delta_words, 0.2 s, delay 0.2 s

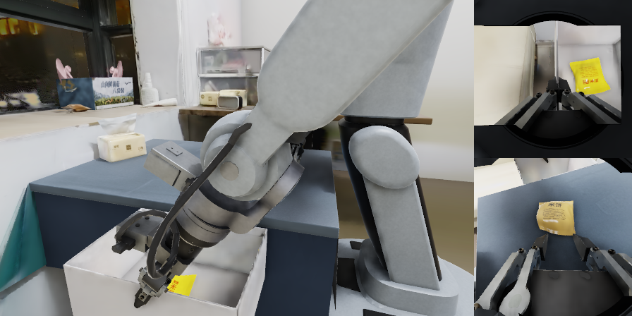R 99 260 696, -46 69 -55, -77 0 64, 50. L -145 318 323, -54 83 16, 28 0 96, 3. Camera 272, 0 28 96, 100 0 0

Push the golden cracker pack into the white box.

R left 43 up 1 near 50 tipaway 0 close 2 L right 0 tipaway 0 close 3
